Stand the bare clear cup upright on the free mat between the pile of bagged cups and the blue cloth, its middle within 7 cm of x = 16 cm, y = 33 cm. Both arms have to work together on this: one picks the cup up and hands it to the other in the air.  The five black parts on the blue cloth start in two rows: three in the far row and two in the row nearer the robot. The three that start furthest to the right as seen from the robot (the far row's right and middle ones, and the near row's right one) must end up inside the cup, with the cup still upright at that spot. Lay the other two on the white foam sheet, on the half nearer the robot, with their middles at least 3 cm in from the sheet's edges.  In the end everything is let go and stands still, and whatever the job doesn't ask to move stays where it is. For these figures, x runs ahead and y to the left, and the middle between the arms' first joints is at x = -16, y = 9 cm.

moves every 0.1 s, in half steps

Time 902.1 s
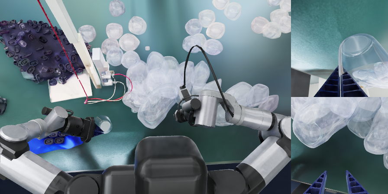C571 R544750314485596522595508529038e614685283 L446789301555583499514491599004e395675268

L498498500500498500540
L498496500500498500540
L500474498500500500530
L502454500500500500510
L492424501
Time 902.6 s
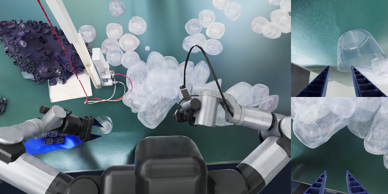C571 R544749314485596522595508529038e614685283 L445782301555584500513491599043e394670265

L480404499
L438438501499494516500
L404482501496488532500
L390508500495484536500
L390516502497484536500
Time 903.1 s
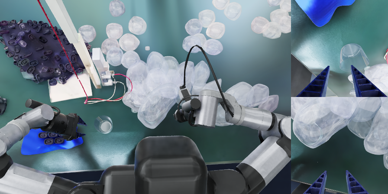C571 R544749314485596522595508529038e614685283 L424774301535594502505496600043e392660257

L386522500495484536500
L386522502495486536500
L396530502496486534500
L408538501496486532500
L440542498496490524500
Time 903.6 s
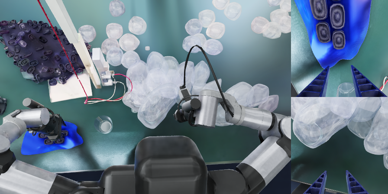C571 R544749314485596522595508529038e614685283 L399780302507600501493499600043e393659259

L468542496497494518500e510516531
L488524495497498510500
L500508498
hold
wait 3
L502516500
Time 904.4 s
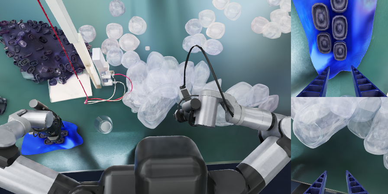C571 R544749314485596522595508529038e614685283 L395786301499600500491500600043e395662263

L500534500
L498542498
L496542500
L498536500500500500500
L498532500
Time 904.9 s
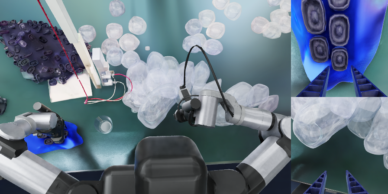C571 R544749314485596522595508529038e614685283 L395796301500600500489500599043e396667268

L498518498
L498504500
hold
hold
hold
hold
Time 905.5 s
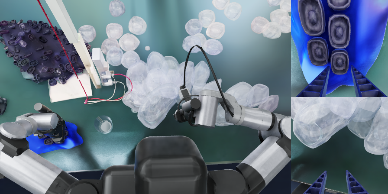C571 R544749314485596522595508529038e614685283 L395797301499600500490500599043e396669269

L500500500500500500460
L500500500500500500460
L500500500500500500471
L500500500500500500471
L500500500500500500471
L500478500
L500454500
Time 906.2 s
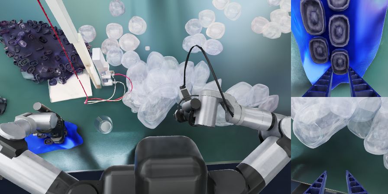C571 R544749314485596522595508529038e614685283 L395794301500600500490500600030e396666268

L522432504
L544422507
L577436516
L595456519
L607470518
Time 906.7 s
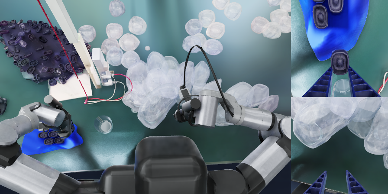C571 R544749314485596522595508529038e614685283 L408780304499600500489500599030e398656266

L607474518
L609482518
L609490520
L601500517
L593506517
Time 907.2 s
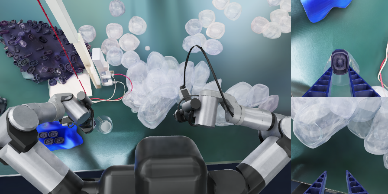C571 R544749314485596522595508529038e614685283 L436776309499600500489500599030e411651279

L569508513
L549508510
L522506504
L508502501
hold
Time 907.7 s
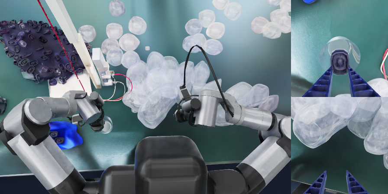C571 R544749314485596522595508529038e614685283 L446778311500600500490500600030e419652285

hold
L500518500
L500536500
L500548498
L498552498
L498544498
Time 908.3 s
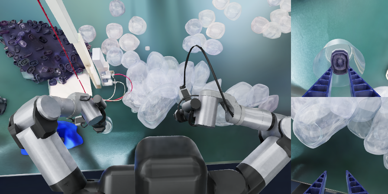C571 R544749314485596522595508529038e614685283 L447786312500600500490500600030e422657289

L496536498
L498520500e494520502
L498506498e490510497
hold
hold
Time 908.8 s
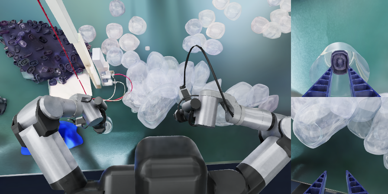C571 R544749314485596522595508529038e614685283 L447791311499600500490500600030e422660290

hold
L500498500500500500514
L500496500500500500506
L500476500
L500456500
L488430497
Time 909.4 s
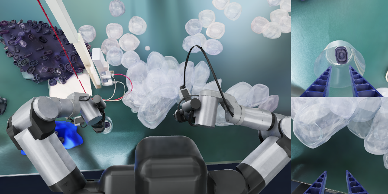C571 R544749314485596522595508529038e614685283 L446784311499600500489500599036e419657287

L473416490
L437452477e433474435
L406494467
L389516456
L391518458
